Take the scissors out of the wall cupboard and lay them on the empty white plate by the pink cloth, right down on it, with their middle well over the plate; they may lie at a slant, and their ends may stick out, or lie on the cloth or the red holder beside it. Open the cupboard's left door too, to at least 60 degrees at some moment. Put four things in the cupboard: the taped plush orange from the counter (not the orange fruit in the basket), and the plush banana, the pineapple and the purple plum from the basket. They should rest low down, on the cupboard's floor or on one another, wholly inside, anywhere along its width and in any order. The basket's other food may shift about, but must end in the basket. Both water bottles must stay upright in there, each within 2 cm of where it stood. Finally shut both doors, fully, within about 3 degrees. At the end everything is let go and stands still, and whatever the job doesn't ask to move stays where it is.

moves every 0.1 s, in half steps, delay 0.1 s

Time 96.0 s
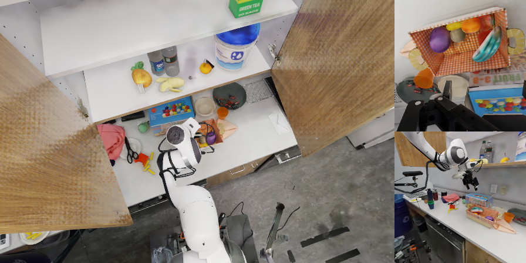C568 R490768352512593535401513501089e507676217

R532564512501514494500
R535568513498514494500
R541576516498516494500
R533558517501514494500
R535560527500516493500
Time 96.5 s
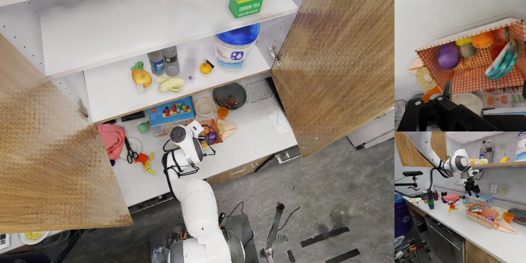C568 R496781352518594529402516508089e506678224

R535562535497518492500
R541572540493520490500
R535556535496516491500
R536556544492520488500
R537556550488524486500
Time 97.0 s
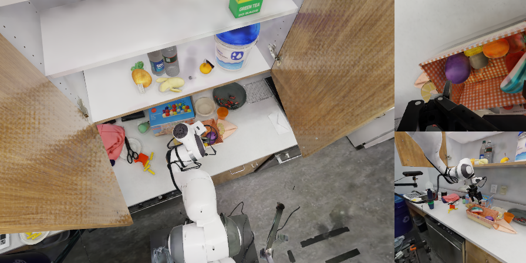C568 R501793355523595522403520515089e505683234

R542560556487526484500
R542564571486530483500
R539562577486530483500
R533556579486528483500
R521540565491522487500
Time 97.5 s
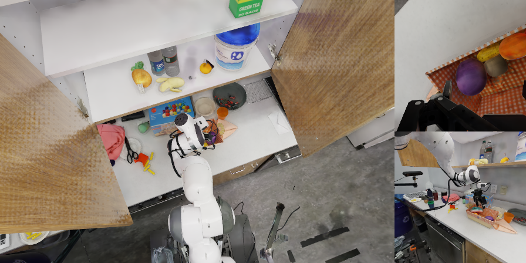C568 R509805363533594505409530528089e503694250

R515532559493520490500
R511524550495518492500
R511520546495516492500
R509518542496516491500
R508516538497514492500
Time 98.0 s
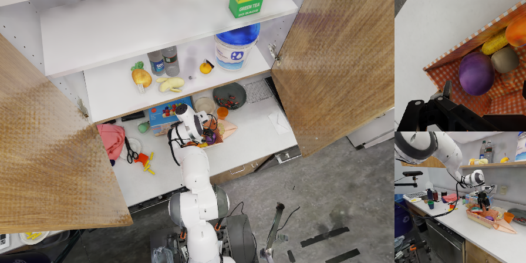C568 R512810370537593496413536533089e501705261

R506516534498512494500
R505514530498512494500
R506512527500512493500
R506510527500510493500
R504508524500510493500
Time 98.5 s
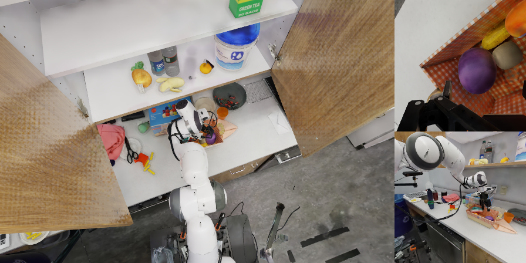C568 R513813374538592491415539536089e500713266

R503506519501508494500
R501502516504506495500
R500500512504504495500
R500498507504504495500
R502498506504504495500
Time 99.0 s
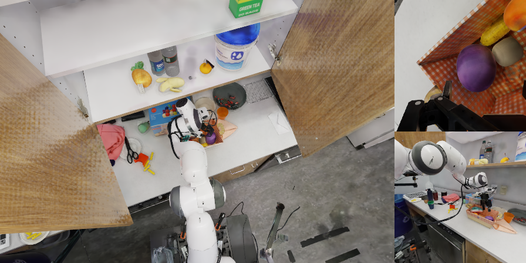C568 R514814376539591490416540537089e499716268

R501498504502504496500
hold
hold
hold
hold
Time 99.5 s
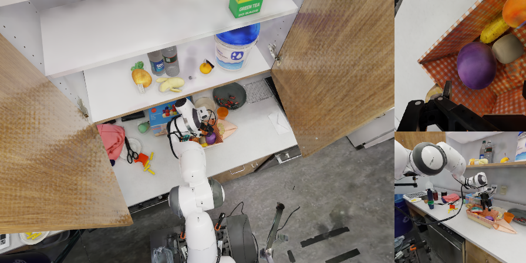C568 R514813376541591490418541539089e499717268

hold
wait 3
R513526498500506500500
R527552497500512500500
R529558497500512500500
R536572500501512502500
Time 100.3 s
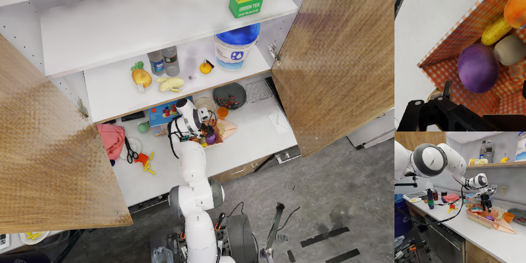C568 R516818375541590487420542542089e499719269

R539580505504512502500
R533566510505510504500
R533572510507506503500
R532578508507502503500
R526566507507500503500
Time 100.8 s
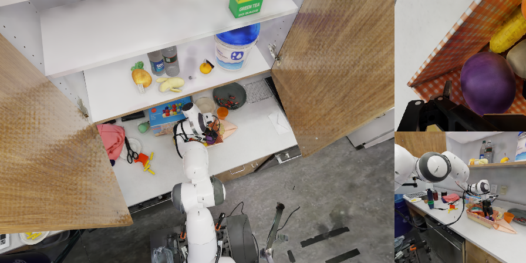C568 R523830373540590484423543547089e501725272

R516546506507500503500
R509524506
R503508508505498504460
R500502507505498504460
R500502507505498504460
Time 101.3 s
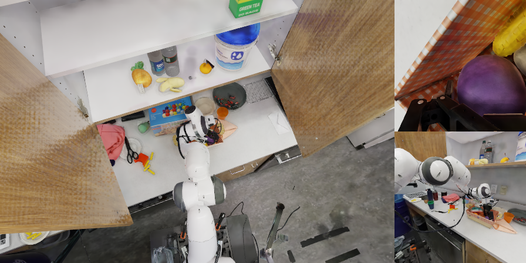C568 R525836373540590484423543547080e502728273

R500502507505498504460
R501502504504498502460
R500502500501500502460
R499502496501500502460
R498502494
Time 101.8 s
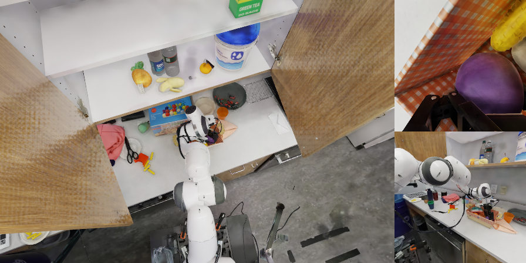C568 R525836375540591486422541548066e502728273

R498502494
R498500494
R498498494
R483462499
R466424506
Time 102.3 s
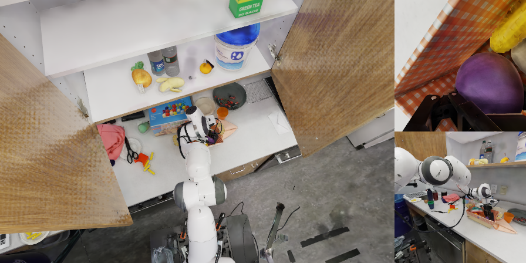C568 R525836375539591487422540548066e502725272

R461388502505496504490
R462362494509492506490
R475354476515484512490
R485356459520478516490
R495364448525474520490
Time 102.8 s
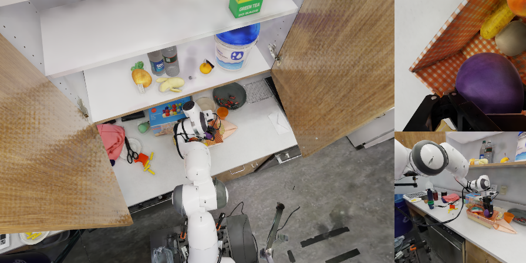C568 R518815377534594498417531547066e503712265

R498370439526472521490
R500410445517478518490
R501448454508486512490
R497480471502492506490
R497498488499494503490
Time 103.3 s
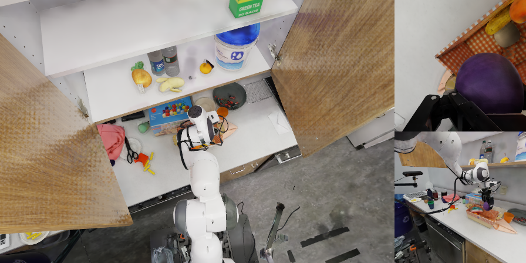C568 R519799370525596511411518541065e507694251

hold
R501498509
R504494509
R505494511
R504494509
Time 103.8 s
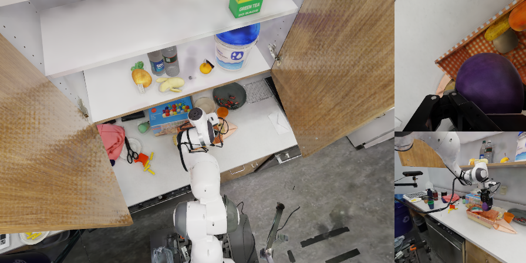C568 R518800369524596512410517539065e507693250

R504494509
R503496508
R502498506
hold
R503504501
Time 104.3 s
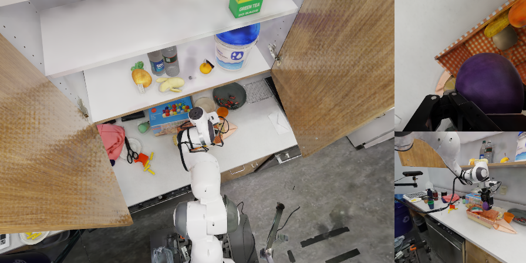C568 R518798370523596513409517539065e507693250

R502504499
R502506499
R500504500
hold
hold
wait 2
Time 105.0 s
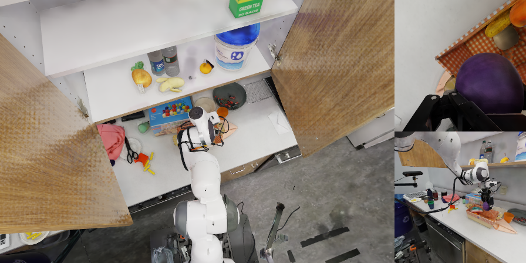C568 R518799370524596512410517539065e507693250

hold
hold
hold
hold
hold
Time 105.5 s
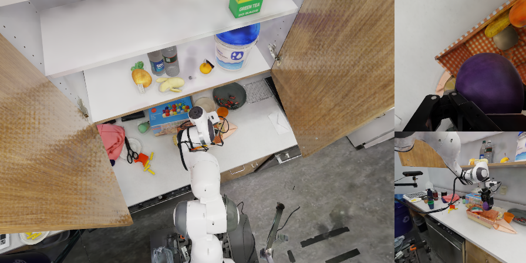C568 R518799370524596512410518539065e507692249

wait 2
R475464488507490503490
R447426477513478506490
R423392467519470507490
R410370454523464509490
R408364441524462511490
R409366435524462511490
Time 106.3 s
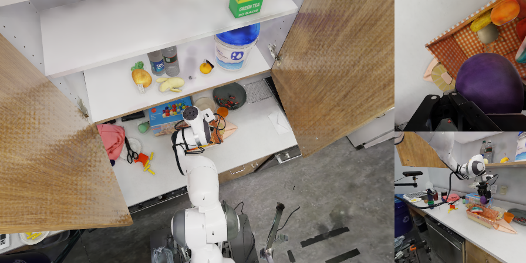C568 R508785370519596521405513527065e506687242

R413372433524462511490
R414376434524462511490
R415378436524462511490
R416380438525462510490
R418380441525462510490
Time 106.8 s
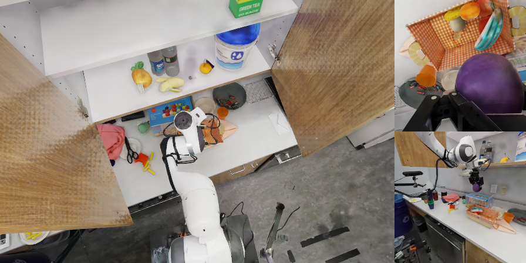C568 R491760362506593536400504506065e507678224

R417380442525462510490
R418378444526462507490
R419378446526464507490
R417380447526464507490
R418380448526464507490
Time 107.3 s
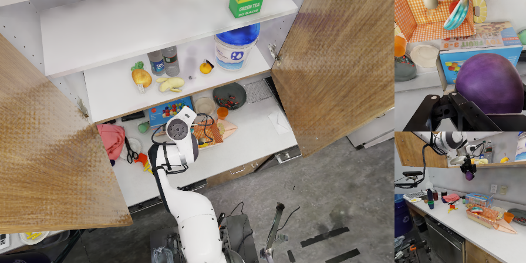C568 R474737355490588547402498482065e508674209

R419382450526464507490
R420382452526464507490
R420380454526464507490
R419376457526464507490
R417376468524466508490
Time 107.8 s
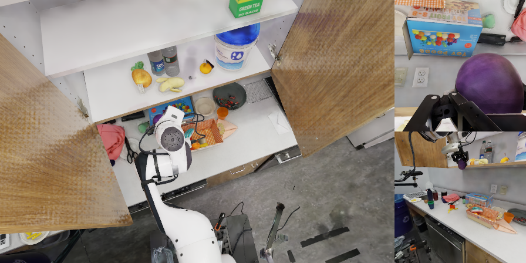C568 R457714347473580554409497459065e509673199

R413378476524466508490
R417406502518474505490
R422432523514480503490
R425454542510484501490
R448474544507490500490
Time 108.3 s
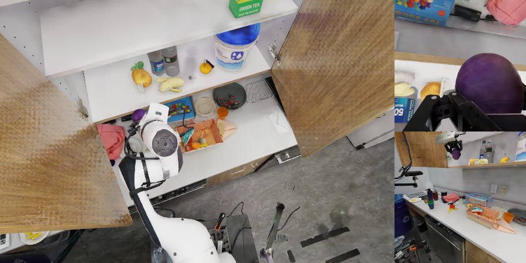C568 R440694344458571557419499442065e509673199

R449490560504494499490
R448498570
R438500581
R450500566
R449502572
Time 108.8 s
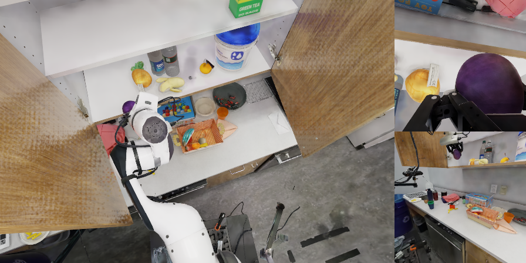C568 R430694353456570556421499439065e504675210

R448502577
R443500585
R455500570
R456506575
R453510578
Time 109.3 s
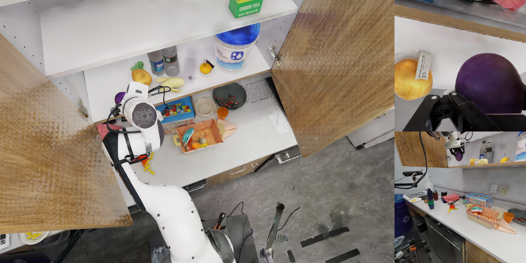C568 R421695364455570556422499438065e498678223

R451512582
R460510570
R467518562
R476524551
R483524543
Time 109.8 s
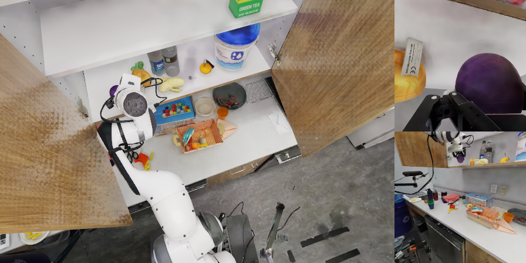C568 R413699374455570555422499437065e493684233

R488522537
R490518533
R493512529504504499490
R493510526504506499490
R495508525504506499490
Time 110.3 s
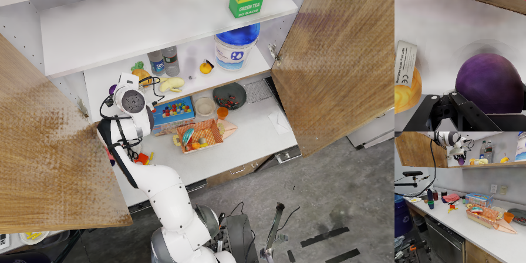C568 R410704378455571554422499437065e490687238

R495508525504506499490
R496508527506506501490
R498506523506506501490
R500500522506506501524
R500498519506506501524
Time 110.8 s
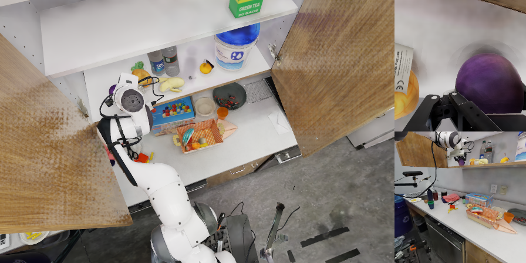C568 R409706379455571554422499437065e490688240

R502496518506506501524
R501496516506506501516
R503496515506506501506
R503496515504506502500
R505498511
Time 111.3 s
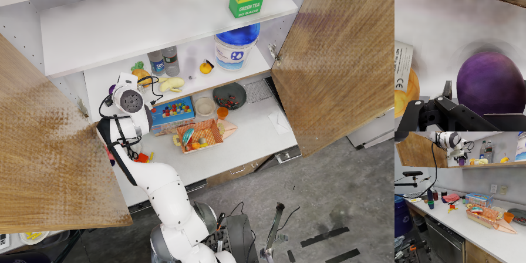C568 R409706380456570556421500438089e489689240

R505500508
R505500504
hold
hold
hold
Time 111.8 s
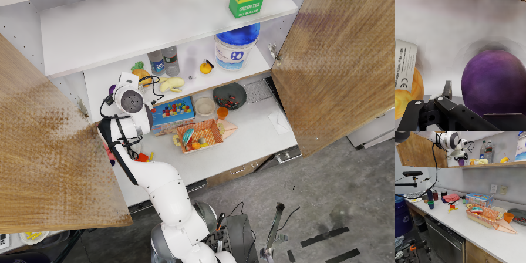C568 R410706382456569557421499439089e490689240

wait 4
R520464472
R540428448
R556422425
R564432405499500498500
R567458391496500498500
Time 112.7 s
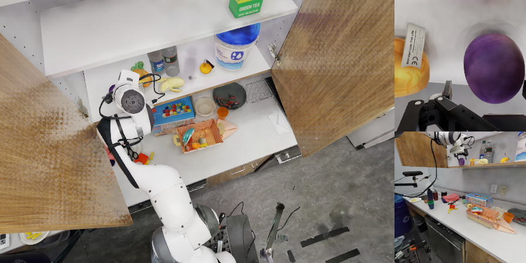C568 R413696379456567560420500440089e492686237

R553488406494500499500
R555504402
R557512401496502501500
R562512394499502503500
R554512407
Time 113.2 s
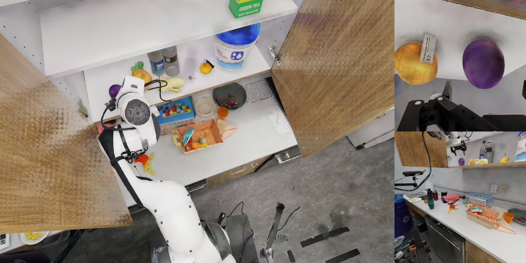C568 R422689365457567561419502441089e499678222

R558512402501502504500
R562510402501502504500
R568508396502504506500
R559508411502502506500
R561508407502502506500
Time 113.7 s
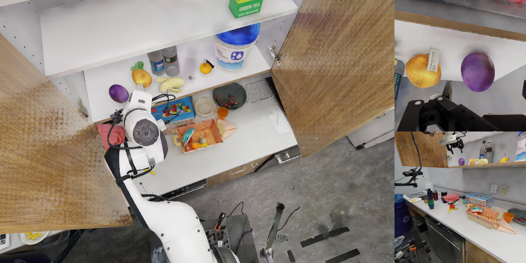C568 R430688352458565563418502443089e505674206

R564508405502502506500
R569506402503502505500
R561508414503502505500
R562506412503502505500
R565506409503502508500
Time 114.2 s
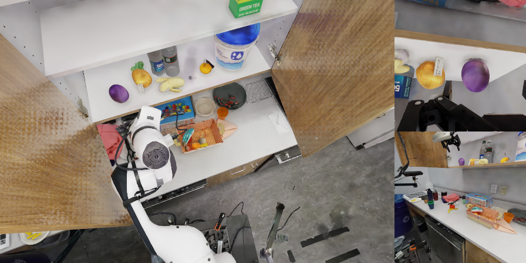C568 R438687339459563566416502445089e511674191

R569504405503504508500
R559506418503502508500
R558504414504504507500
R558504409504504507500
R562502404504506507500
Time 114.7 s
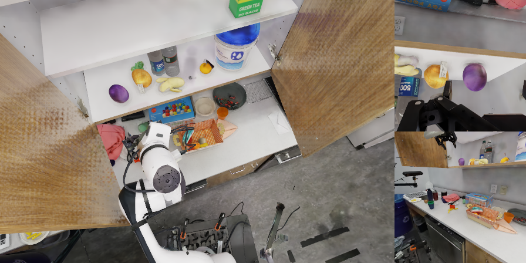C568 R445685327459561568415502447089e516676178

R553504417503506508500
R553504413503508508500
R552504408502510506500
R554504400502512506500
R547506414501510504500
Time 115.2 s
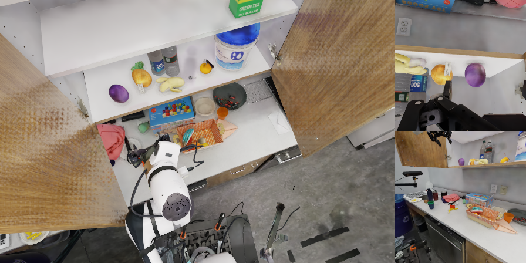C568 R453683313460557572413501451089e521682162

R547508407499510503500
R549508403499512503500
R552506397501514502500
R546508413500514500500
R545506408500514500500
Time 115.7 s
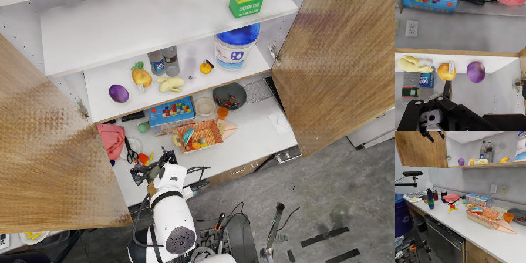C568 R459680299463554576410501456089e523691148

R546506405501516502500
R547504400501518502500
R542506415501516502500
R542506410501516502500
R543506409501518502500
